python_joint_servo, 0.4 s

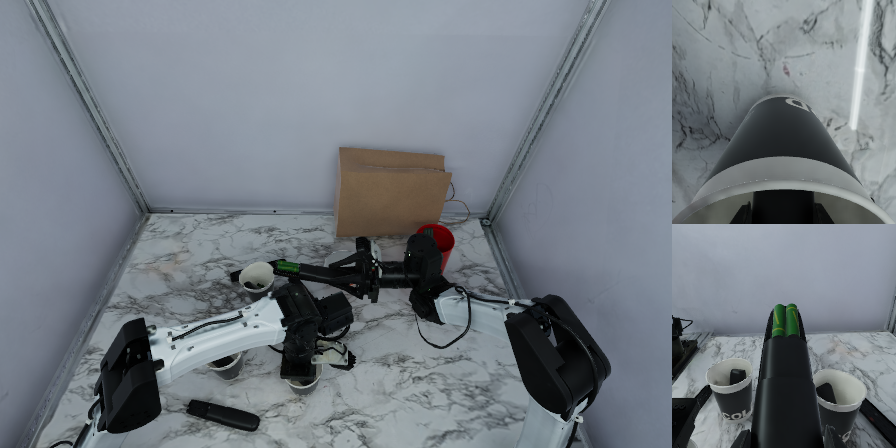R joints 29 108 62 43 -61 -1, 342 -44 238, 1 100 -2, 100 -1 -1, 35. L joints -61 127 113 -77 1 30, 200 25 94, -1 2 -100, -100 3 1, 32. Camera -88 -29 853, 68 -2 -73, -1 -100 2
right.servo_j([0.506, 1.893, 1.087, 0.754, -1.064, -0.022])
right.gripper.move(0.035)
left.servo_j([-1.068, 2.210, 1.964, -1.350, 0.015, 0.530])
left.gripper.move(0.032)

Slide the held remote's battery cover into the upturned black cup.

right.servo_j([0.514, 1.890, 1.083, 0.755, -1.051, -0.024])
right.gripper.move(0.000)
left.servo_j([-1.070, 2.208, 1.972, -1.363, 0.012, 0.528])
left.gripper.move(0.000)
